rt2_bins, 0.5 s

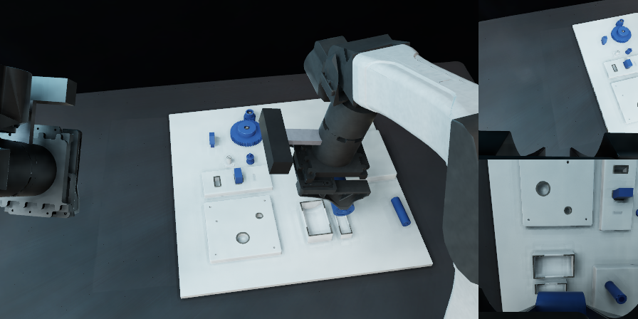R 332 -216 89, 6 18 -98, 100 -3 5, 55. L 297 169 178, 59 -16 -79, -26 -97 0, 30. Camera -112 -3 708, 64 -9 -76, -15 -99 -2

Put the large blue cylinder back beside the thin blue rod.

0 127 102 105 127 132 128 106 128 128 128 128 128 128 153
